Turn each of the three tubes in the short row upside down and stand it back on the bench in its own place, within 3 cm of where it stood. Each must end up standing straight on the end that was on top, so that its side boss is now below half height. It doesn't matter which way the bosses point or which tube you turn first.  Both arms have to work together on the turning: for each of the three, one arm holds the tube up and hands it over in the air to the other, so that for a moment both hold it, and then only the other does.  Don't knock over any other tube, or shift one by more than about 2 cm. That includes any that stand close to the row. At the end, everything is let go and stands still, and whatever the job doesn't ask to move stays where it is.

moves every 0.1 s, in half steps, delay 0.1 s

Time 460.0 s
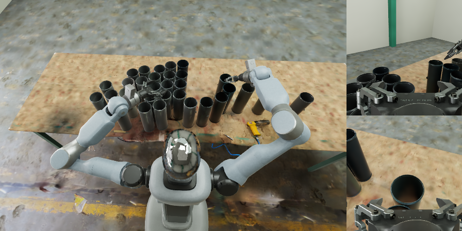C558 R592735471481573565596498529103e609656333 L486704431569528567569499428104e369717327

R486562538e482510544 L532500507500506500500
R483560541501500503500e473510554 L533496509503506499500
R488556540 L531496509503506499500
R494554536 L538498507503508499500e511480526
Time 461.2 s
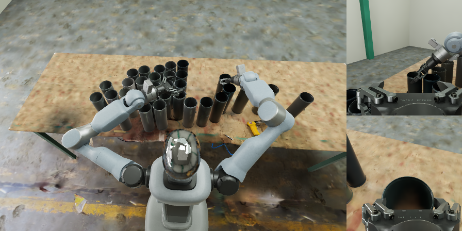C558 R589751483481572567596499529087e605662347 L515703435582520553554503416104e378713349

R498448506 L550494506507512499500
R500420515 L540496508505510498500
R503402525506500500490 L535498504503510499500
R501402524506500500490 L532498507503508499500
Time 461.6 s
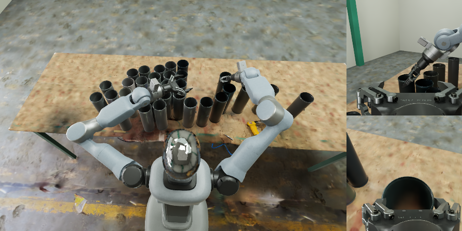C558 R588742483480574564596500529087e602660347 L524702435587517546546506411104e382710355

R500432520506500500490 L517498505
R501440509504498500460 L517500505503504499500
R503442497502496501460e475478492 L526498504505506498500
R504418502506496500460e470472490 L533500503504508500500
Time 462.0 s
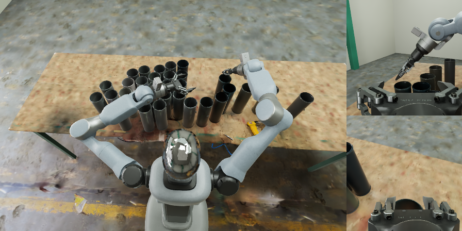C558 R587728485478572566595500532043e600657346 L530701435589515543542508410104e385710358

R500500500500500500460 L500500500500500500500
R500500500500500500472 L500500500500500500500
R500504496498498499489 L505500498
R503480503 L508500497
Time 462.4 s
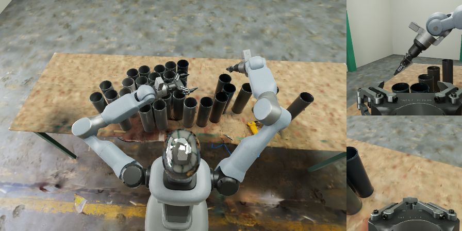C558 R587724485477571567595499533000e597655345 L532702435590515541540508409104e386710360

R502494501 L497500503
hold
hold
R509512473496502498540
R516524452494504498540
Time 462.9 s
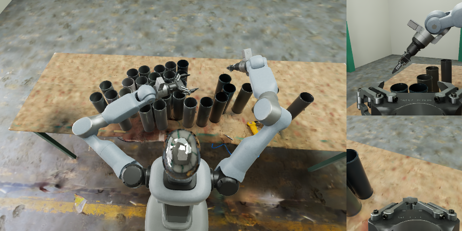C558 R588724483478572566595499532008e597654343 L532702435590515541540509409104e386710360

R517526453494504500540
R512524460494502500540e489480480
R512520466494502498540e480478485
R510516470494502498540
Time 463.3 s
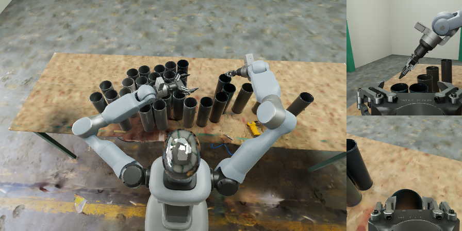C558 R591729475480574564595499530068e597651338 L532702435590515541540509409104e386710360

R508514475496502498535
R506512481498502499522
R506510485498500499510e482488497
R507508488e476486501
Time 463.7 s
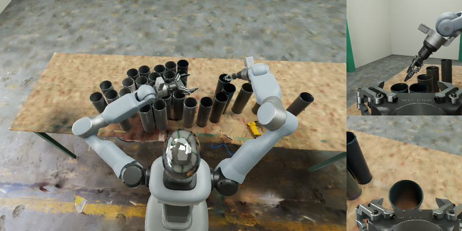C558 R592731471481576563595499530103e596649336 L532702435590515541540509409104e386710360

R507506488
R505506489498502499500
R503506488
R505506489
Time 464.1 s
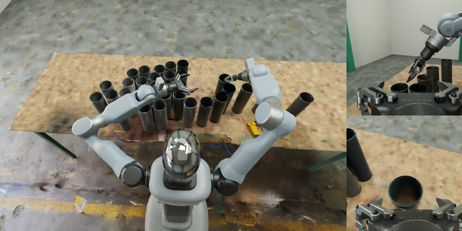C558 R592732468482576562596499529103e593647336 L532702435590515541540509409104e386710360

R505504493e477490503
R505502498e478492506
hold
hold
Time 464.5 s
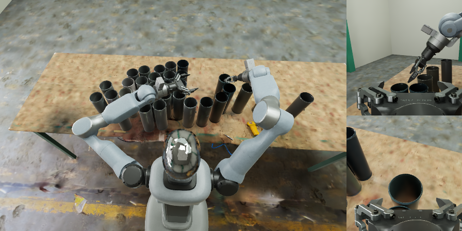C558 R593732468482576562596499529103e591647336 L532702435590515541540509409104e386710360

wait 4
R489524515504500502500
R478548532509500504500
R476556527507500503500
R481552529
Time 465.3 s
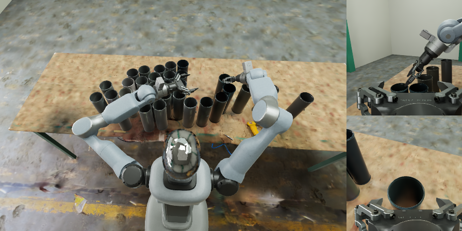C558 R590740473481573566596499529103e592650341 L532702435590515541540509409104e386710360

R480548542
R484544539502500501500
R488534534e508528532
R491530533
